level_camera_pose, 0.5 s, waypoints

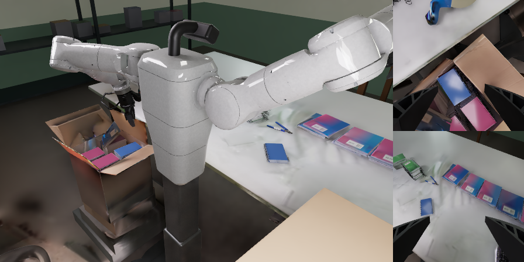R 546 330 874, 16 81 57, 96 0 -28, 89. L -318 726 1299, 19 98 3, 15 0 -99, 88. Camera 779, 0 52 86, 100 0 0
R637583468516581557596500472089 L421682575519598503515500401088

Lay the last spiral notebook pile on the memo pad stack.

R637583468516581557596500472090 L462652586517598492456500410090
